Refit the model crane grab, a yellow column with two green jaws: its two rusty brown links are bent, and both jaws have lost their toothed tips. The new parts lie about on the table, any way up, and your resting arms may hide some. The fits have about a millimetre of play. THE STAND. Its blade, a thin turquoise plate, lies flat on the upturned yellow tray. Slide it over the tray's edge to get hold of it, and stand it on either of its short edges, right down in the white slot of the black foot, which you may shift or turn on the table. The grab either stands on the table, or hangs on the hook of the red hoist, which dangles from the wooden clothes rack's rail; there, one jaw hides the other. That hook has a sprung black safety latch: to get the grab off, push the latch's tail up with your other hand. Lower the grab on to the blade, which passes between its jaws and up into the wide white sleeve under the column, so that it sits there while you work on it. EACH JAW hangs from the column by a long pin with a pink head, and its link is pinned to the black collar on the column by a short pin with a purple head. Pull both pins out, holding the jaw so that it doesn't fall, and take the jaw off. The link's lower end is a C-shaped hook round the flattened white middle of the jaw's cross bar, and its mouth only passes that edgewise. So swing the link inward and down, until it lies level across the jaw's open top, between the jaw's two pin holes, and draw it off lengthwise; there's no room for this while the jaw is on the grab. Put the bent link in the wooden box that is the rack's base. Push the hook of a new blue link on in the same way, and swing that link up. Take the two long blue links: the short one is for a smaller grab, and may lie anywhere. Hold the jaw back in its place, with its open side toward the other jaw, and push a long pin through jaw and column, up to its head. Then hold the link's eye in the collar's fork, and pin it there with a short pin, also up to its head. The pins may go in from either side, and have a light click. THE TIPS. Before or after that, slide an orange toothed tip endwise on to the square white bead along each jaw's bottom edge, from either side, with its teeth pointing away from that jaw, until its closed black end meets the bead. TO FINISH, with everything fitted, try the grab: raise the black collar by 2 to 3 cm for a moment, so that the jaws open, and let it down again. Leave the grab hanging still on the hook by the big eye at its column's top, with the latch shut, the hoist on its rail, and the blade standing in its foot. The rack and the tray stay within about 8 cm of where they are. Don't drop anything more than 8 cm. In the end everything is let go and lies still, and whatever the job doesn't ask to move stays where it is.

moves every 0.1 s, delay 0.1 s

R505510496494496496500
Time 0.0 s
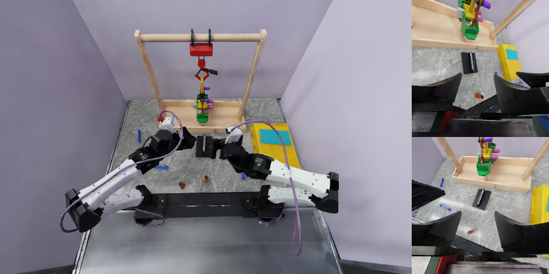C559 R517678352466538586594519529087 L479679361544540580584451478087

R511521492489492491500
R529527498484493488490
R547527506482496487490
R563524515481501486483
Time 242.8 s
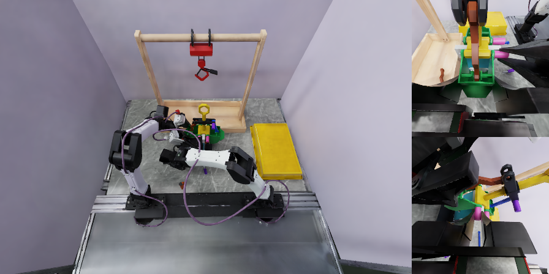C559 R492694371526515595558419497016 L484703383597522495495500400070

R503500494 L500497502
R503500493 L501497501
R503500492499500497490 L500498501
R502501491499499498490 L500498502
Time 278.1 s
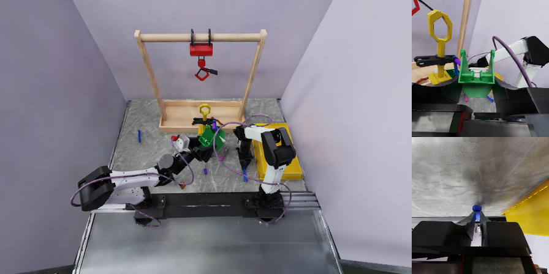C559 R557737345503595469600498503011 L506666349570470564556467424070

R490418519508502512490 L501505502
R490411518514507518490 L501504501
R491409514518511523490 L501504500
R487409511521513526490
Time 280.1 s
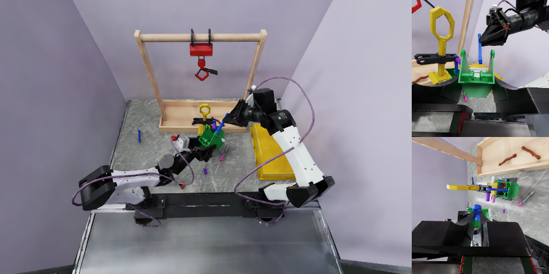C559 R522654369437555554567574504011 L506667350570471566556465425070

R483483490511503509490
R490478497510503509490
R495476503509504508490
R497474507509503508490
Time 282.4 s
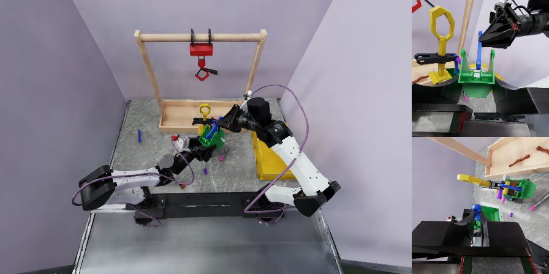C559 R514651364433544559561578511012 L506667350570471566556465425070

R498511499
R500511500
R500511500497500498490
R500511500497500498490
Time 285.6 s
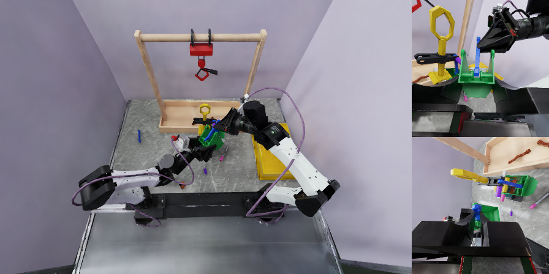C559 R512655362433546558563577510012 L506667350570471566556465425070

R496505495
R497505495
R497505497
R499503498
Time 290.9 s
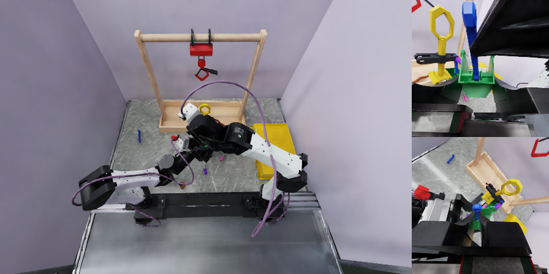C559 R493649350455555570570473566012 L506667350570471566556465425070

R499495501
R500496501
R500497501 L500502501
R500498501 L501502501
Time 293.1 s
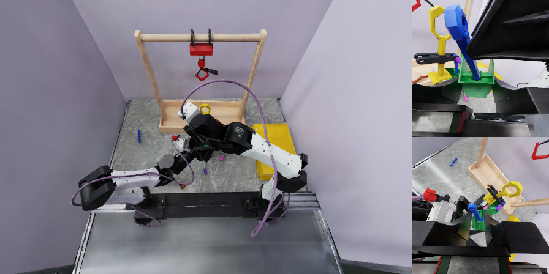C559 R492648350453554569570475567030 L507667350570472566556465425070

R516495487500501496500
R508488476500494500500
R500479467500487504500
R504501471499485499500 L504505497499504501490
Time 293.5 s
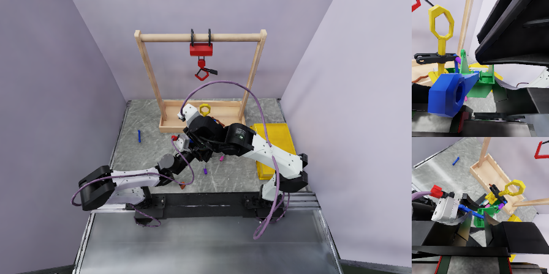C559 R491647346450555567568477570030 L507667350570472566556465425070

R510525477498485493500 L508511493497507503490
R500525481499482495500 L506524484491516506490
R484517480499477498500 L504538476486524510490
R471525477498469500500 L482544476479528511490
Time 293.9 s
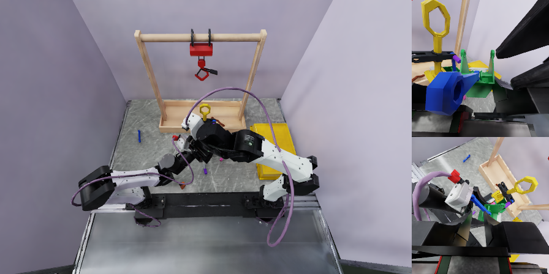C559 R493649339441556559558479578030 L508669348574474562552464422070

R465547470496461498500 L461551479475529512490
R466571464494455494507 L445559487471527514490
R466579460493452492507 L440561490469526513490
R466584456492449490508 L437557504468517510490
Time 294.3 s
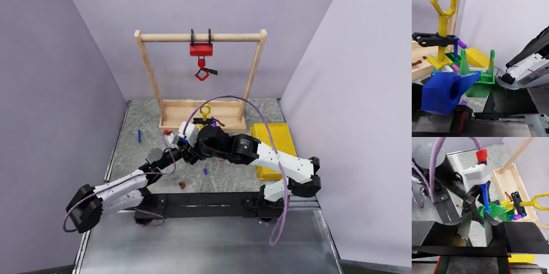C559 R487656336429555545541480589031 L497675347585487551541457420070

R469578464494452493500 L436563510466511509490
R471576472495455494500 L445560507467510508490
R473580474495456493500 L455553503470511505490
R477579478495461492500 L474536494478513503490
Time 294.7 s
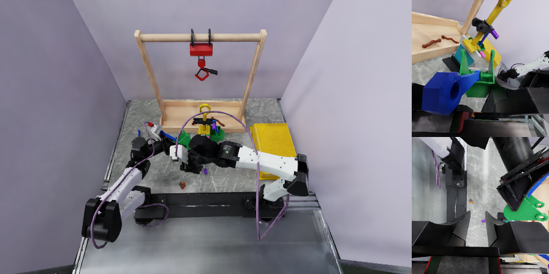C559 R477683324424565501492489599039 L470689359584508554547438437070

R481578481495466492500 L486519490486514501490
R486567484496471493505 L496510486492512500490
R490556485496474494505 L500508486495510499490
R495541488497480496500 L501509488495507499490
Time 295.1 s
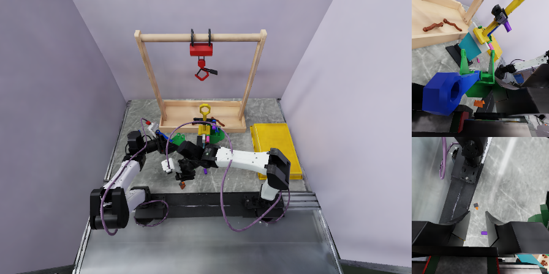C559 R469704319433571476463496593041 L465694360587516547544432442070

R497527490498484498500 L502508490495506499490
R498512494499489500500 L502508491495505499490
R499504496499492501500 L501507492495505499490
R501503497499494500500 L501506494496504499490
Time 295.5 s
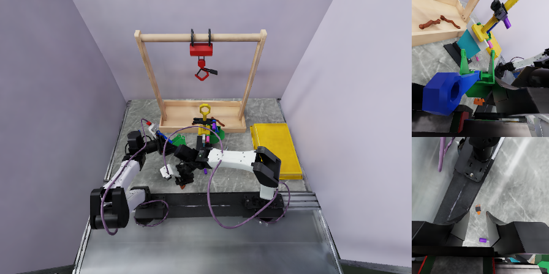C559 R468713317439572467452499588043 L465695358588517544543431441070

R502504497499495499500 L501503496497503499490
R503505498499496498500 L501501497
R503505498499496498500
R504505498499497498500
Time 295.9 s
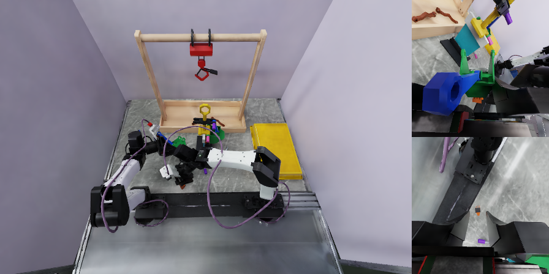C559 R467712317438571466450498587043 L465697357590518540540429443070

R505505498498498497500
R505503499499499497500
R504502500
R503501500
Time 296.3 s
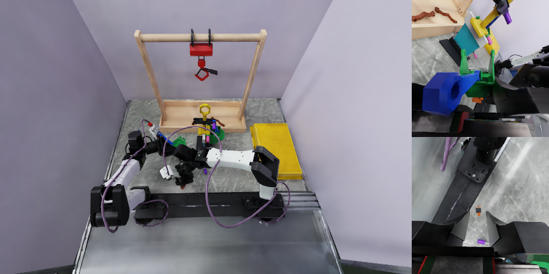C559 R467713316440571464448500585043 L465697357590518540540429442070

hold
hold
hold
hold
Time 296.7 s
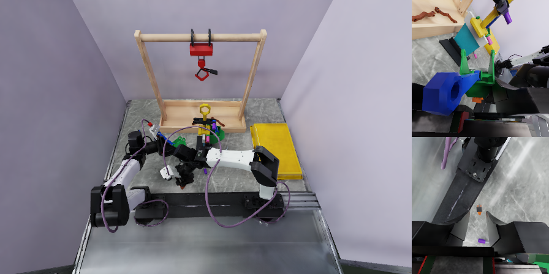C559 R468714316441572464448500585043 L465697357590518540540429442070

R499507501500497501500
R499514502500493502500
R499514502500493502500
R499518502500494501500
R499517500500495501500
R499517499500495502500
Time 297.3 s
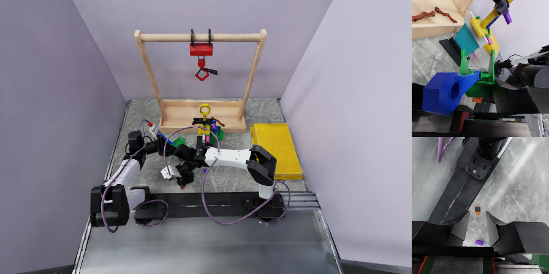C559 R468717317443572461444500583043 L465697357590518540540429442070

R500516499500496501500
R501517499500497501500
R503518498
R504519497
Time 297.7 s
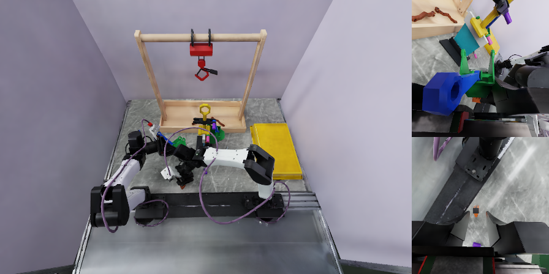C559 R467719318442571460441498581043 L465697357590518540540429442070

R505520497499499498500
R504517497
R504515497
R504512497
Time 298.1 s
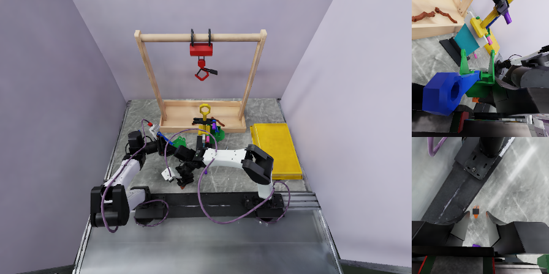C559 R467722318443571459441499581043 L465696357590518540540429442070

R504511497
R505511497
R505511497
R505510497
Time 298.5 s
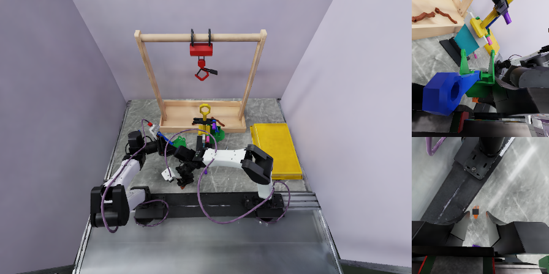C559 R467723318443571459441499581043 L465696357590517540540429442070

R502506498
R500502499
hold
hold
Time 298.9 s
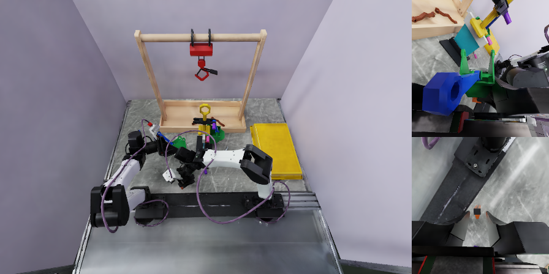C559 R468725317444572459441500581043 L465696357590517540540429442070

hold
hold
hold
R501499499500500500460
R501499499500500500460
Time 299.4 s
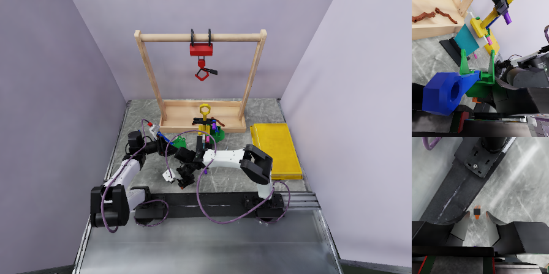C559 R468725317444572459441500580043 L465696357590517540540429442070

R504501498499500498468
R507502497498500497485
R507494498499500497484
R507485499500500496484
R504469505506501500490
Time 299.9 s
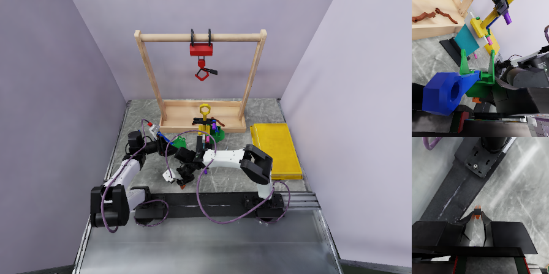C559 R468725317444572458440500580017 L465696357590518540540429442070

R500453512512501505490
R506433516521501513490
R511415517529500521490
R520406514534498527490
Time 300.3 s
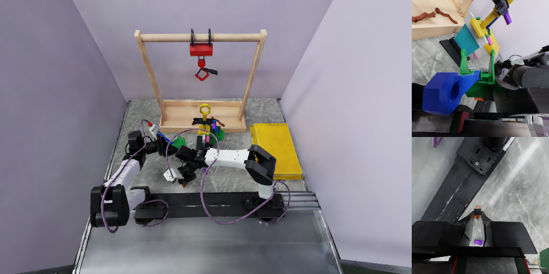C559 R471718319443574463440494580017 L465696357590518540540429442070

R530412511536497528490
R532428519534497526490
R530440529532499524490
R527455545529503520490
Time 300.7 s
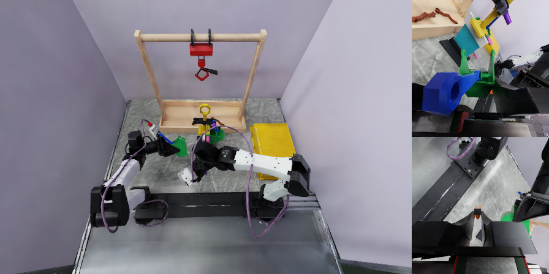C559 R481692320426564480444456570017 L465696357590518540540429442070

R526465558526507517490
R514480551520507512490
R503491537515504508490
R495493519510501505490
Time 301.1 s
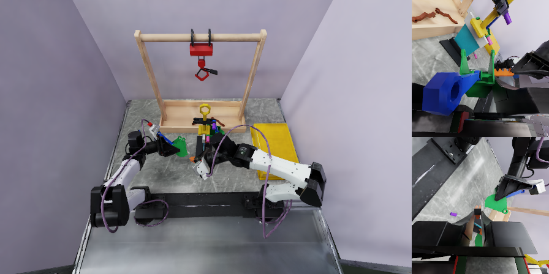C559 R489686334417556497454436562017 L465696357590518540540429442070

R494492510507500504490
R494491507505501504490
R495491506504501504490
R496491506504501503490
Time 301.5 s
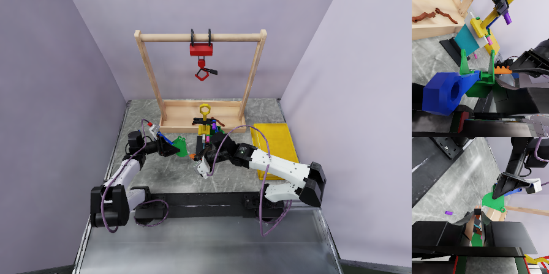C559 R489686336417555498454433559017 L465696357590518540540429442070

R496492505503501503490
R497493505503502502490
R498494504502502502490
R499496503
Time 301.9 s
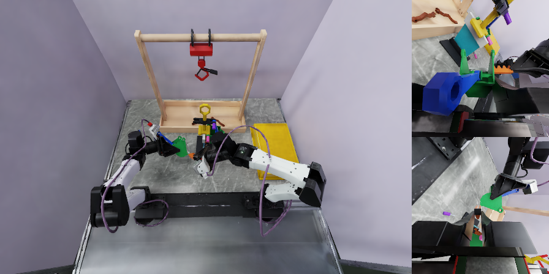C559 R488685337415553499456431557017 L465696357590518540540429442070

R499497502
R500498501
hold
hold
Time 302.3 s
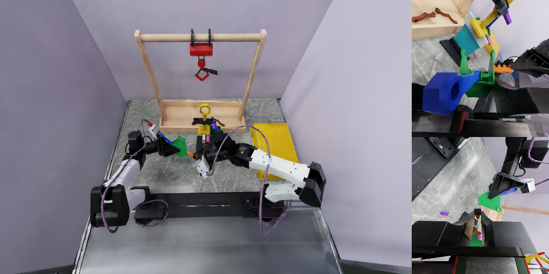C559 R488684338415553501457430557017 L465696357590518540540429442070

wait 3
R499500501
R499502503
R498503504
R497505504
R497507505500501501490
R497509505
